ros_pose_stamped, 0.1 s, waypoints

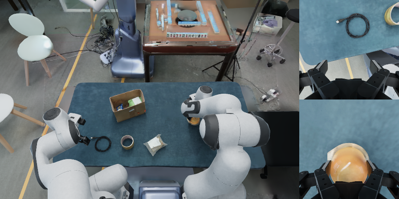R 491 -271 75, -1 1 -100, 37 -93 -1, 67. L 229 431 249, 0 1 -100, -22 -97 -1, 85. Camera -101 7 1182, 56 4 -83, 3 -100 -2
right_pose: {position: {x: 0.4909, y: -0.2711, z: 0.0747}, orientation: {x: -0.982, y: -0.191, z: 0.006, w: 0.004}}
right_gripper: {position: 0.0672}
left_pose: {position: {x: 0.2292, y: 0.4308, z: 0.2486}, orientation: {x: -0.994, y: 0.113, z: 0.001, w: 0.004}}
left_gripper: {position: 0.0846}

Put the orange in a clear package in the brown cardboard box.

right_pose: {position: {x: 0.5010, y: -0.1956, z: 0.1269}, orientation: {x: -0.982, y: -0.189, z: 0.003, w: 0.001}}
right_gripper: {position: 0.0270}
left_pose: {position: {x: 0.2292, y: 0.4308, z: 0.2486}, orientation: {x: -0.994, y: 0.112, z: 0.000, w: 0.003}}
left_gripper: {position: 0.0847}
